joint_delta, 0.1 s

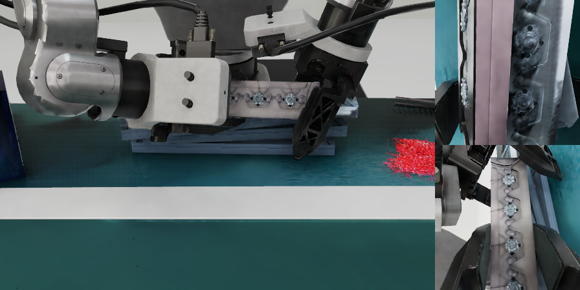R joints -82 -21 108 56 97 33 85, 214 14 63, -54 79 -30, 42 -6 -90, 35. L joints -40 54 -49 -37 5 66 -62, 189 76 20, -2 -35 -94, -100 3 1, 82. Camera 709 25 264, -89 -5 -45, -5 100 -2

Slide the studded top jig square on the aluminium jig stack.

R500501500501499500501490 L496506506494495503493500
